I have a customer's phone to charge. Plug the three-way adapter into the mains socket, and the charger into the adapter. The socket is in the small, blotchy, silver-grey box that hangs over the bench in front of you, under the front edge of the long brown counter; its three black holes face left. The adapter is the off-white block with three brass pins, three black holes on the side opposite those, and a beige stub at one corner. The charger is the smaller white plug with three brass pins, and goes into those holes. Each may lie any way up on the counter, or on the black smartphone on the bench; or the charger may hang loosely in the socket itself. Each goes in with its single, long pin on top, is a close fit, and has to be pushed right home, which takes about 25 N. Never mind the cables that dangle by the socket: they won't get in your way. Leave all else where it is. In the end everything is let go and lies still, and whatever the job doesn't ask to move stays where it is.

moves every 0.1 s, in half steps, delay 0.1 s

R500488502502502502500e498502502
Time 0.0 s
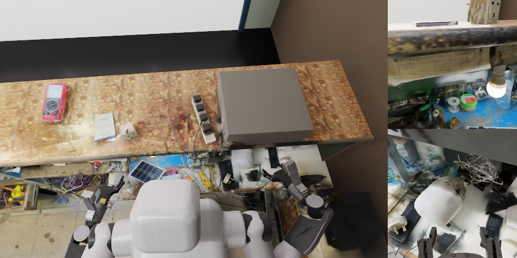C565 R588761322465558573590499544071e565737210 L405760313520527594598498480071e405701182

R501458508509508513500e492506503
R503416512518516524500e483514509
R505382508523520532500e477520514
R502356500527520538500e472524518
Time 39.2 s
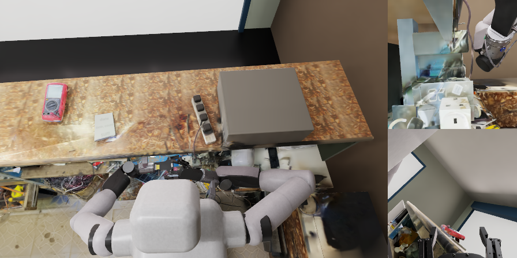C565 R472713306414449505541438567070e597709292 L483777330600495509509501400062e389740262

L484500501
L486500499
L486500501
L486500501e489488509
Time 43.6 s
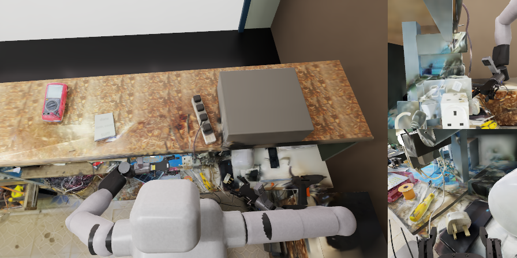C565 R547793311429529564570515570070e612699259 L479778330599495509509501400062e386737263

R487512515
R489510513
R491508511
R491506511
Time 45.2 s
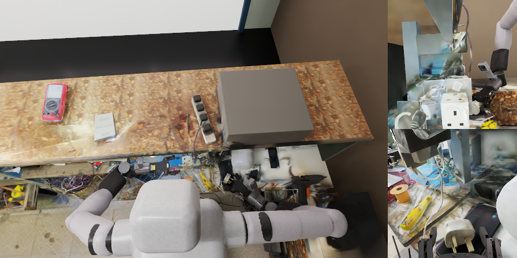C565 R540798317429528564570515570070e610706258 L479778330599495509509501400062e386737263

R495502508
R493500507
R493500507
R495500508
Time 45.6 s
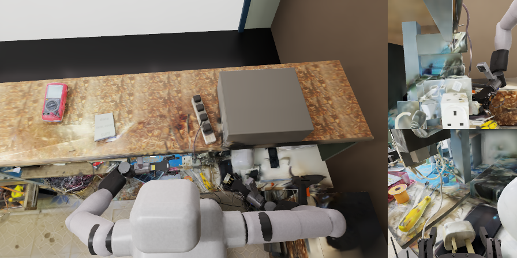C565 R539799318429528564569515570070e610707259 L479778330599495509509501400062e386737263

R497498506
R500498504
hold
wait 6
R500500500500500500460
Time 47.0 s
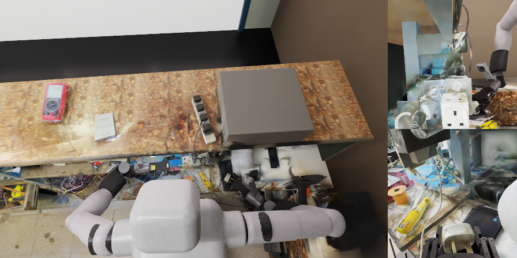C565 R539799319429528564569515570051e610707259 L479778330599495509509501400062e386737263

R500500500500500500460
R500488498
R502476498
R504472496
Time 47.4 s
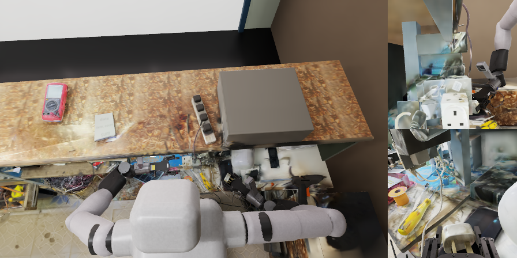C565 R539795319429528564569515570051e611704259 L479778330599495509509501400062e386737263

R504472494
R504472494
R504472494
R504482496
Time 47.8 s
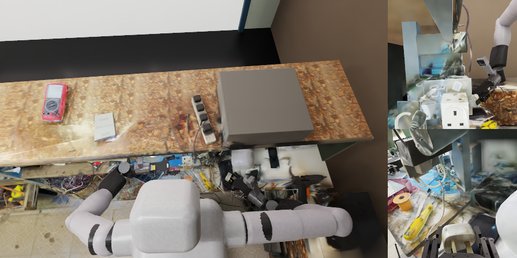C565 R539790318429528564569515570051e612700259 L479778330599495509509501400062e386737263

R502494498
hold
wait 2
R496498498500498500490e500500500
R482492496504492500490e500502500
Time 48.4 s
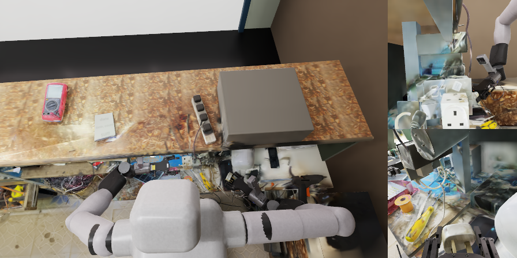C565 R539789318429528564569515571051e612698259 L479778330599495509509501400062e386737263

R464484493508484499490e500502502
R447476489512480499490e500504502
R435466490518474498490e498506502
R429462488524470496490e498508502
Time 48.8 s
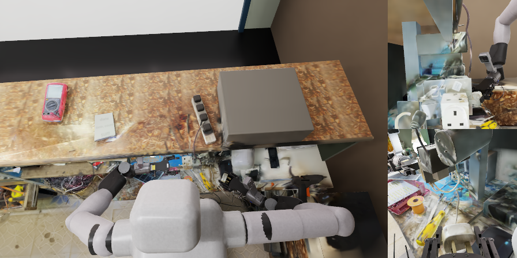C565 R528784315418523552555505584051e612699259 L479778330599495509509501400062e386737263

R425460486529466494490e498508504
R423458481531464493490e498508504
R427456482537464491490e498508504
R431460480541464489490e498508504
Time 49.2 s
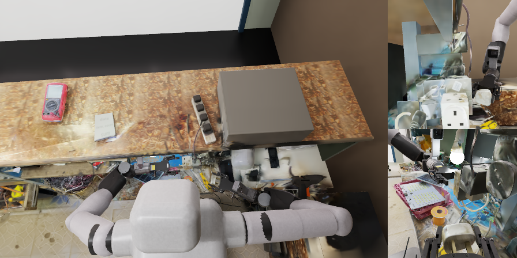C565 R514777310409520536533483593051e612700260 L479778330599495509509501400062e386737263

R437464483543464488490e497508506
R443466487545466488490e497508506
R451468490547468488490e497508506
R456472494547472486490e498506504
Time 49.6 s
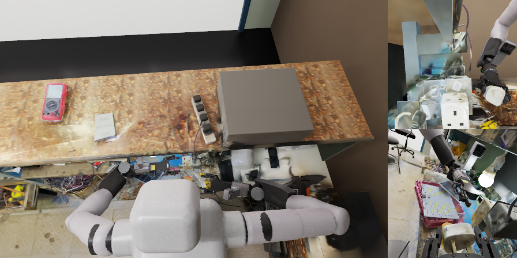C565 R503772305404521517505451587051e611701261 L479778330599495509509501400062e386737263

R464476501547476486490e498506504
R470478503545478490490e498506504
R475480506541482491490e498506504
R479482510537486491490e498504504
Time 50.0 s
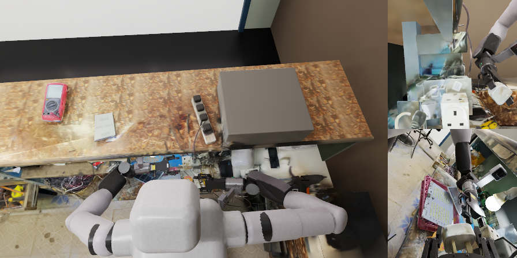C565 R497769305404527508485426566051e611702262 L479778330599495509509501400062e386737263

R483484511531488493490e498504504
R487488509522492496490e498504502
R491492507512496497490e500502502
R496494504e500502502
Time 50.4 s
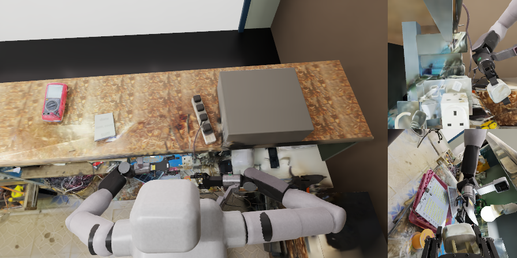C565 R494767306405530507478417552051e611703262 L479778330599495509509501400062e386737263

hold
hold
hold
hold
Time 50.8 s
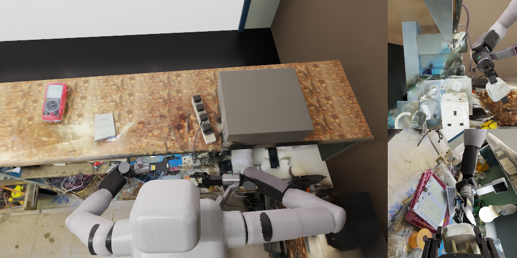C565 R494766307405530507478417551051e611704262 L479778330599495509509501400062e386737263

R500500498499502506490
R498500498501504512490
R498502498498506520490
R500502496496508524490
R500504498496510522490
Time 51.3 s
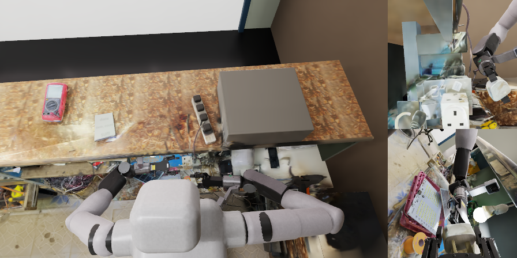C565 R494765307402517511491415552051e610707261 L479778330599495509509501400062e386737263

R498504496496508522490
R498504496497504514490
R500506498
hold
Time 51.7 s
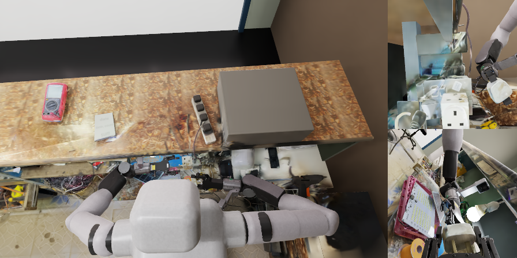C565 R494766307401508515501415553051e608710260 L479778330599495509509501400062e385737262

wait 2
L496492480496498500509
L492484457494496499509
L489478437488496499506
L492474429484496497500
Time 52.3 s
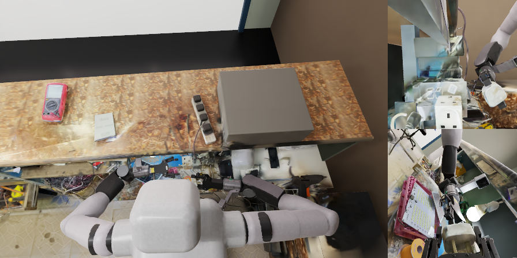C565 R494766307401507515501415553051e608711260 L477775324599495512512497401070e381734257

L495476439484498497500
L502482448478498496500
L510484451470498493500
L516492449469498491500
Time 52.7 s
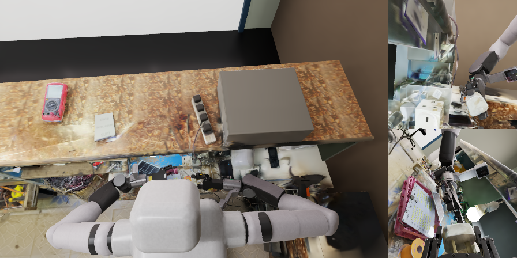C565 R494766307401507515501415553051e608711260 L478770312598493516514478403070e375728249

L520496456469498491500
L514498473480500494500
L514500479484500495500
L516500479480498494500
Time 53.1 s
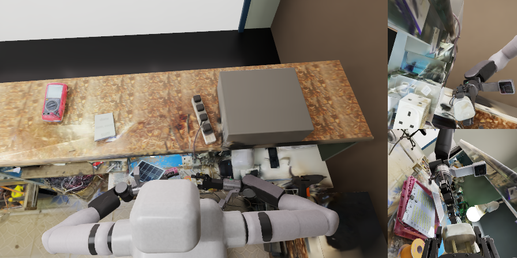C565 R494766307401507515501415553051e608711260 L481769307598492519514463408070e374726246

L516500475480500494500
L509500485488500497500
L507502489490500497500
L509502489488500497500
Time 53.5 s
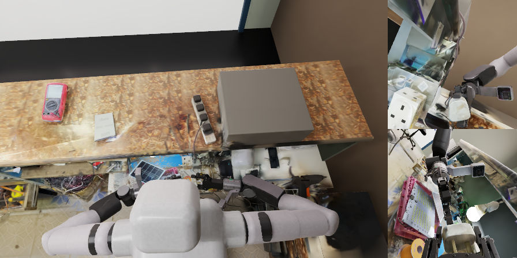C565 R494766307401507515501415553051e608711260 L482770305598491520514455412070e374726245

L509502485488500497500
L509500487490500497500
L509502487490500497500e505506486
L509502489490500497500e505506486
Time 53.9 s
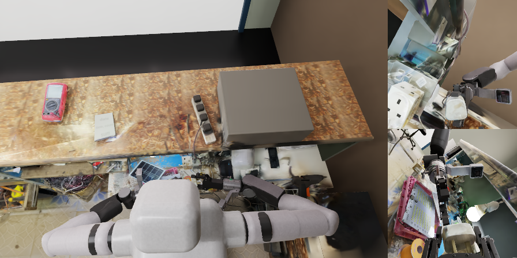C565 R494766307401507515501415553051e608711260 L484770302597491521513448415070e374727244

L509498493494500496500
L504496496
hold
hold
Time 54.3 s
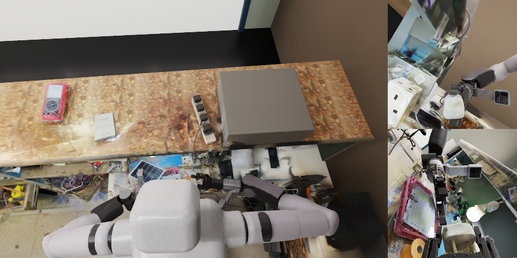C565 R494766307401507515501415553051e608711260 L485770302597490521513446417070e376728243

hold
L526496506500498500500
L545494512
L547490508
L528494504
L524496502500500500500
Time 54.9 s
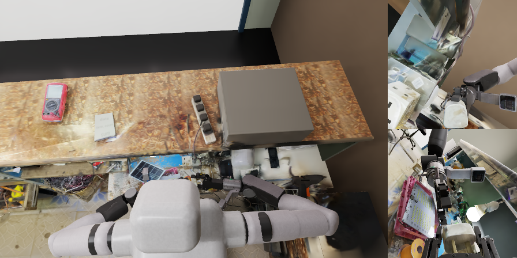C565 R494766307401507515501415553051e608711260 L492769303597490522513446417070e378731244

L526498504
L526494502
L520496502
L516496501
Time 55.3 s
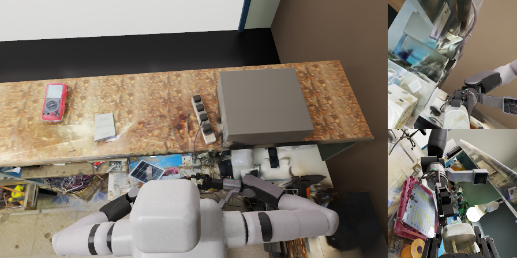C565 R494766307401507515501415553051e608711260 L496769304597490522514446417070e379733244

L516498501
L516498501
L514498499
L514498501
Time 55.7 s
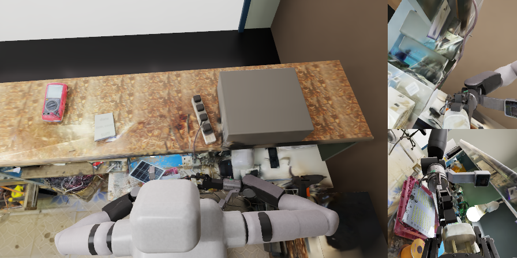C565 R494766307401507515501415553051e608711260 L498768305597490522514446417070e381734245

L510500499
L506498499
hold
hold
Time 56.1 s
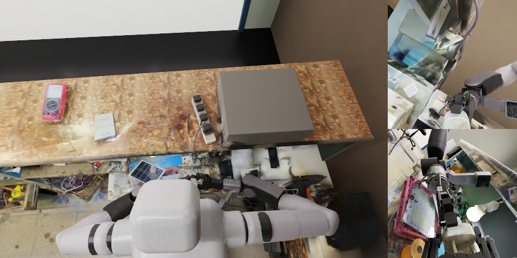C565 R494766307401507515501415553051e608711260 L499768305597490522514446417070e381735245

L502500498500500502460
L502500498500500502460
L500500498500500500460
L500500496500502500460
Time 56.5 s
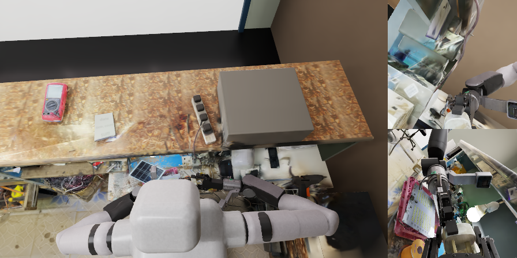C565 R494766306401507514501415553051e608711260 L500768305597491523514446417047e381735245

L500500496500500500460
L500500498500500500460
hold
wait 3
R500500502500502500520
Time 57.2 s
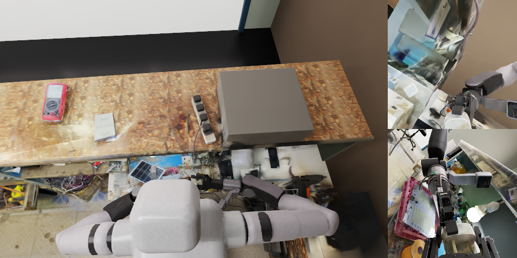C565 R494766306401507514501416553051e608711260 L500768305597491523514446417047e381735245

R500500502500502500520
R502498500500500500517
R500498496 L497502506
L497502506
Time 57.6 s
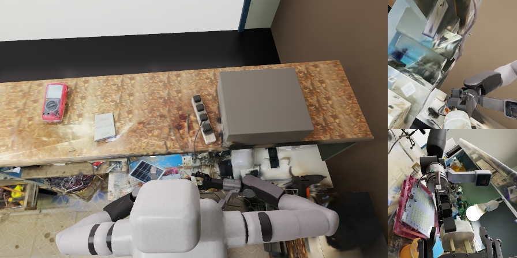C565 R494766307401508515502415553070e608710260 L500768304597490522513446417047e381735245

L498500504
hold
R510500497
R518500496
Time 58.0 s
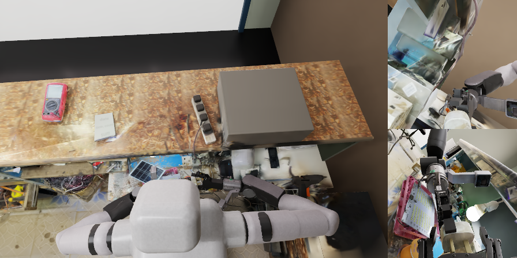C565 R495765306401507515502415553070e609709260 L500768305597491522514446417047e381735245

R522502496
R520502498
R518502498
R518500498
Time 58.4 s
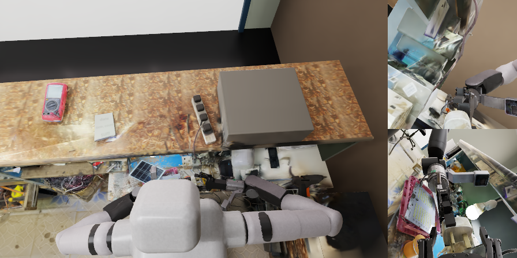C565 R498765306401507515502415553070e610707260 L500768305597491522514446417047e381735245

R514502497
R512502499
R512500499
R512502499
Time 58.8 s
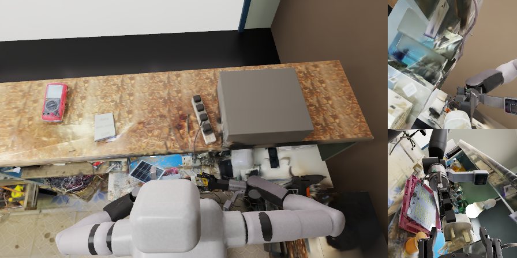C565 R501765306401507515502415553070e610705260 L500768305597491522514446417047e381735245

R512502497
R510502497
R510502499
R510500499
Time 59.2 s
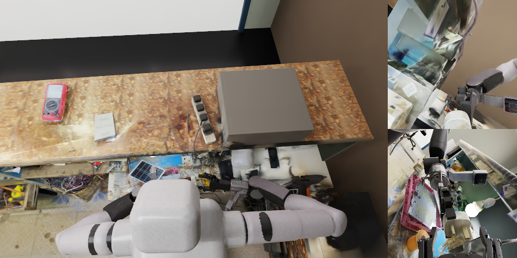C565 R503765305401507515502415553070e611704260 L500768305597491522514446417047e381735245

R510500499
R508502499
R508502499
R510500499
